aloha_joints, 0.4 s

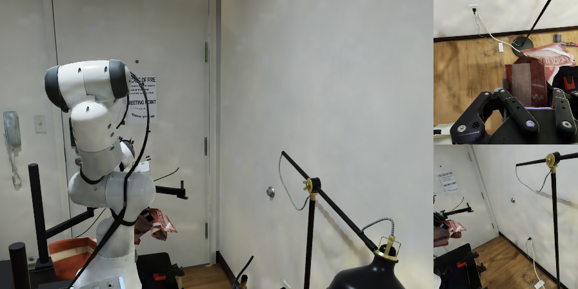R joints 67 -25 14 -173 -41 141 -62, 136 270 172, 50 -9 -86, -10 -99 5, 55. Camera -24 -1216 850, 26 93 -26, 96 -27 0
[1.176, -0.434, 0.253, -3.017, -0.715, 2.460, -1.077, 0.62]

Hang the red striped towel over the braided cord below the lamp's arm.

[1.170, -0.320, 0.164, -3.022, -0.713, 2.606, -1.157, 0.17]
